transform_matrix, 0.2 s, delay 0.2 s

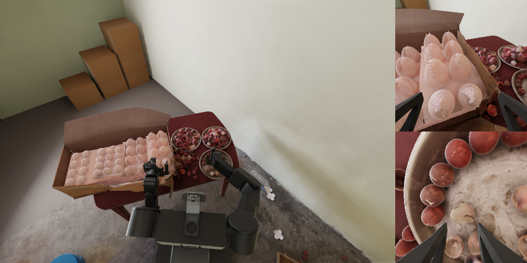R 511 -89 35, 15 19 -97, 3 -98 -19, 40. L 364 247 284, 93 2 -36, 3 -100 1, 99. Camera -110 -20 1204, 63 4 -78, 7 -100 1
right matrix: 0.988 0.031 0.152 0.511 0.001 -0.981 0.192 -0.089 0.155 -0.189 -0.970 0.035; gripper: 0.040
left matrix: 0.360 0.025 0.932 0.364 0.016 -1.000 0.021 0.247 0.933 0.007 -0.361 0.284; gripper: 0.099

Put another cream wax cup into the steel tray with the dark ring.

right matrix: 0.972 0.166 0.163 0.523 0.134 -0.972 0.193 -0.076 0.191 -0.166 -0.967 0.074; gripper: 0.041
